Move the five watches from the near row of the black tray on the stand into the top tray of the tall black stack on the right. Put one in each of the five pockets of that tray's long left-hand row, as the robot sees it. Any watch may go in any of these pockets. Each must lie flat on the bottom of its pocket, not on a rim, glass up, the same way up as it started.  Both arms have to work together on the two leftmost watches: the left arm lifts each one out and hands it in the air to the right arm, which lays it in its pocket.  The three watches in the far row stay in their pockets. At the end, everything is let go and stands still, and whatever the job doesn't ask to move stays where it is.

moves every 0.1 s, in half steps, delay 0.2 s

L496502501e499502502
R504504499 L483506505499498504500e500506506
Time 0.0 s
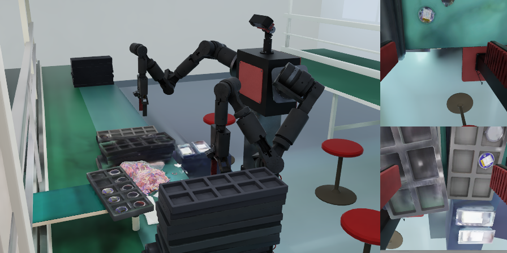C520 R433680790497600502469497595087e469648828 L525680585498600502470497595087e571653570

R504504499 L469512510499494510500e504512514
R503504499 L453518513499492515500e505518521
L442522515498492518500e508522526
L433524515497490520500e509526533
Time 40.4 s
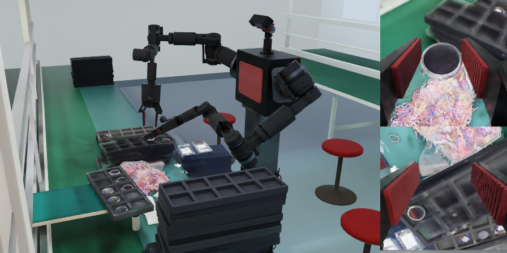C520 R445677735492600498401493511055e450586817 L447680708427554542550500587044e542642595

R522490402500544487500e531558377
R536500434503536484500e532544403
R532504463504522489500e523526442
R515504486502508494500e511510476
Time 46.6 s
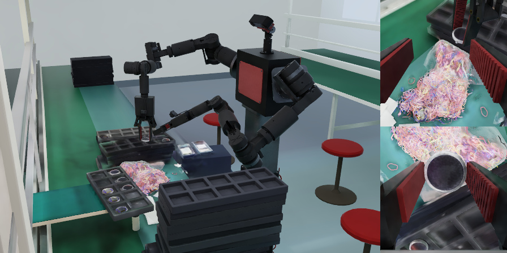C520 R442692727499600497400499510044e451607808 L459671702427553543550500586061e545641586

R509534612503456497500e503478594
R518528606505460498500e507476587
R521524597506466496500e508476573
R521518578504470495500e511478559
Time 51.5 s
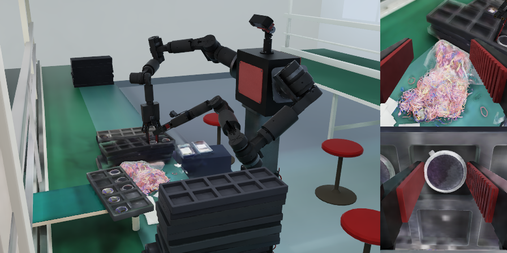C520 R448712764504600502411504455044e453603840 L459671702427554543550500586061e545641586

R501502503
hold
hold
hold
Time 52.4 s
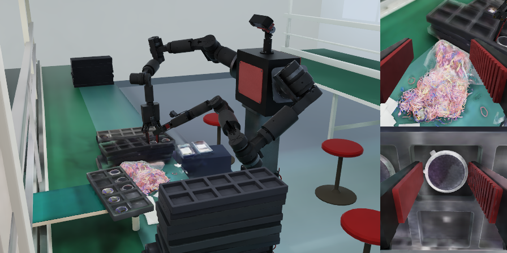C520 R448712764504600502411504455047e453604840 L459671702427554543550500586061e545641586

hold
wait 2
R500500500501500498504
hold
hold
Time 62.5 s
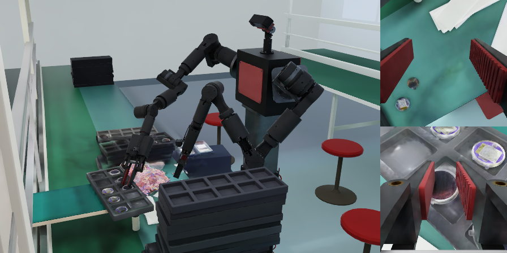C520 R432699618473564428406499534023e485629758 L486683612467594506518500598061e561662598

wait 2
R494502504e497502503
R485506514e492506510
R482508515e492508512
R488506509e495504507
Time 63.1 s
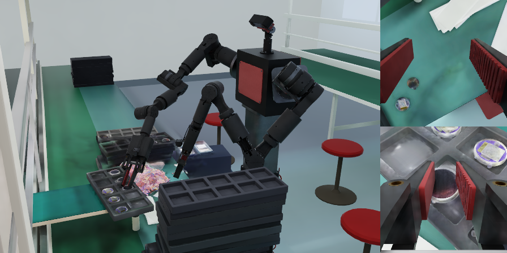C520 R431699618473564428406499534023e486629758 L486683612467594506518500598061e561662598

R497502503
hold
hold
hold
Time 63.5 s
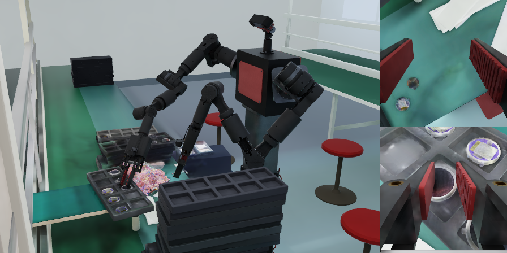C520 R430699619473563427406499534023e485630759 L486683612467594506518500598061e561662598

hold
R499504504e499504504
R497508508e497506508
R497508508e497506508
R498506506e499504504
R499504504
R499504502
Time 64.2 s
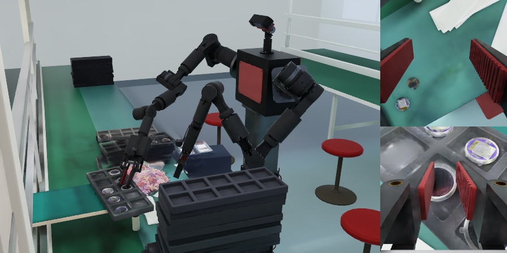C520 R429699620473563427406500534023e485631760 L486683612467594506518500598061e561662598

R499504502
R499504502
R499504502
R501504504
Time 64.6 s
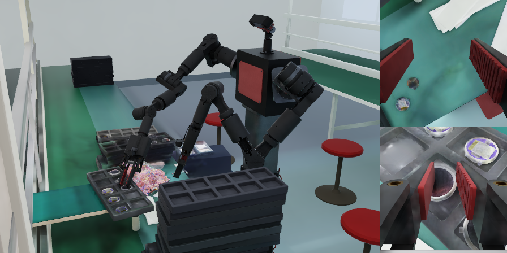C520 R429699620473563427406500534024e485631760 L486683612467594506518500598061e561662598

R501504503
R499504502
R499504502
R499504502
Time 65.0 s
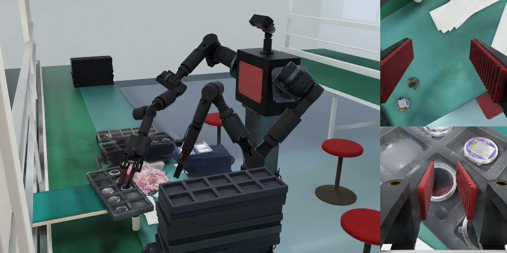C520 R429699620473563427406500534024e484631760 L486683612467594506518500598061e561662598

R501504503
R504484495
R508464488
R507472487500498500527
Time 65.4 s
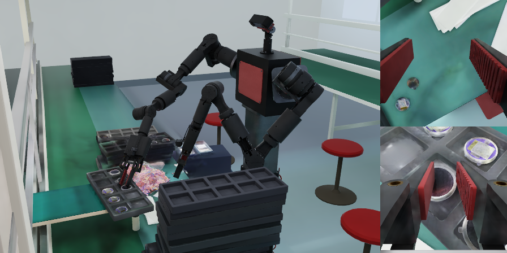C520 R429699620473563427406500534024e484630760 L486683612467594506518500598061e561662598

R501488490500498500527
R501494492498502499517
R502498494
R502498494
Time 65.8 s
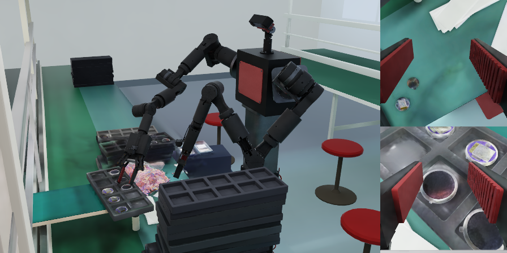C520 R430698620474565429406499534049e484629759 L486683612467594506518500598061e561662598

R501498498
R499500502
hold
R500498500
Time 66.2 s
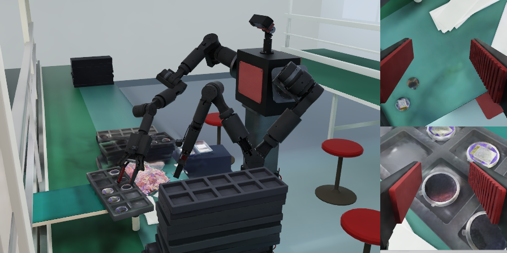C520 R430697619473564428406499534050e485628759 L486683612467594506518500598061e561662598

hold
hold
hold
hold
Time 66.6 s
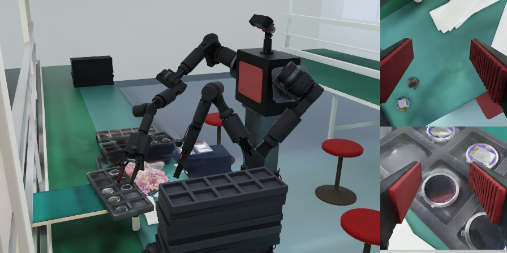C520 R430697619473564428406499534050e484629759 L486683612467594506518500598061e561662598

R503502499e500500500
R506508500e502504501
R508508501e504506501
R504506499e502502501
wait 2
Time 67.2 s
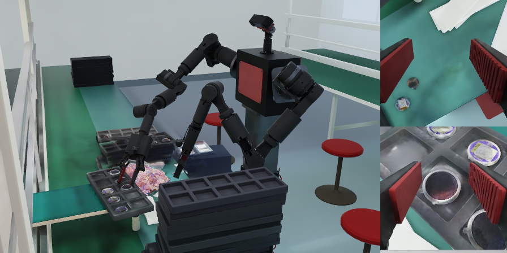C520 R430698619473564428406499535050e485629759 L486683612467594506518500598061e561662598

hold
hold
R501504498e501498496
R501514496e508496490
R501518496e510496489
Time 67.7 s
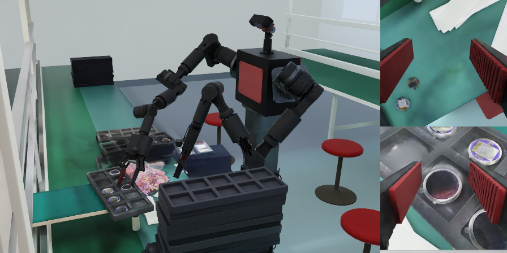C520 R431698619473564428406500535050e485629759 L486683612467594506518500598061e561662598

R503510499e507498492
hold
hold
hold
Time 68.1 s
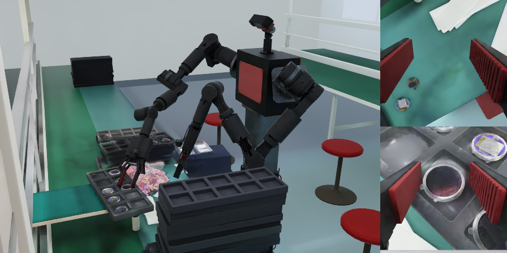C520 R431701619473564428406499534050e486629758 L486683612467594506518500598061e561662598

hold
R498500499500500500488
R500500500500500500488
R501500498500500500493
R500500500500498500495
R500500500500500500495
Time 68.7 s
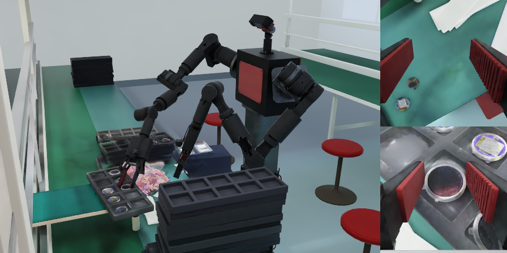C520 R431701619473564428406499534044e486629758 L486683612467594506518500598061e561662598

R500500500500500500495
R500494500500498500505
R499488504
R499470502
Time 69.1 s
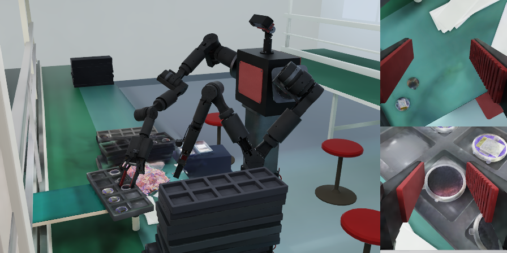C520 R431701618473564428406499534044e486629758 L486683612467594506518500598061e561662598

R499456497
R497446520501514503500
R497438545501528503500
R497436556503526510500
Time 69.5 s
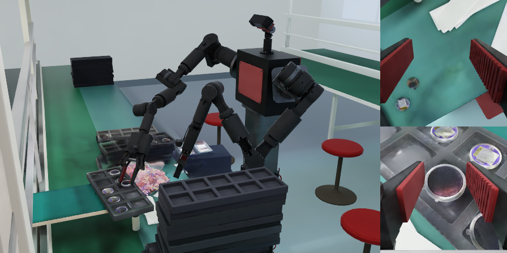C520 R431694619472564429407502538044e483629760 L486683612467594506518500598061e561662598

R496438558502526505500
R497436556501528504500
R498436554501530504500
R500464530501514503500
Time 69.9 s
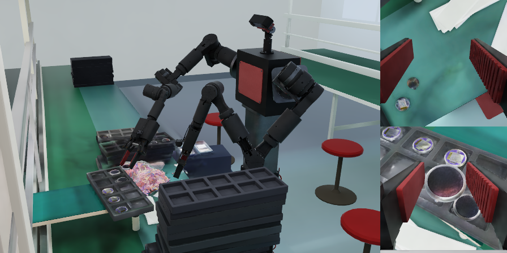C520 R430680631456564437419501558044e479632767 L486683612467594506518500598061e561662598

R500488506
hold
hold
hold
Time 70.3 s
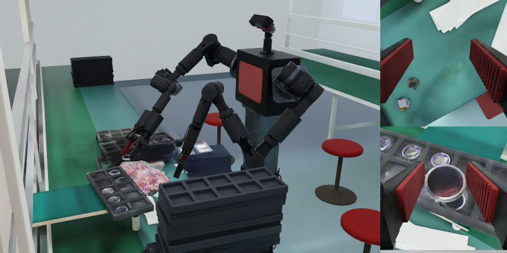C520 R431674636450564442425500566044e479633768 L486683612467594506518500598061e561662598

R501504504502502501500e500500500
R498512518503506497500e497500503
R495524537503512492500e492502512
R493536555503518491500e489506519
R491544573507522492500e486506522
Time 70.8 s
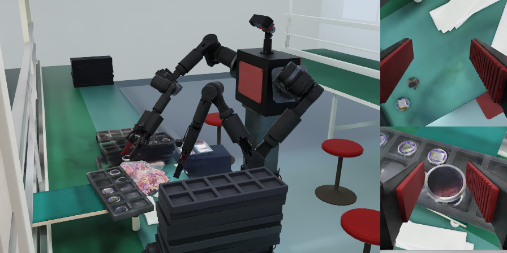C520 R430676639449565444427501568044e478633769 L486683612467594506518500598061e561662598

R491552590508528490500e484506528
R490554605508532488500e482506532
R491556622510536491500e481506536
R490554635509540493500e480506539
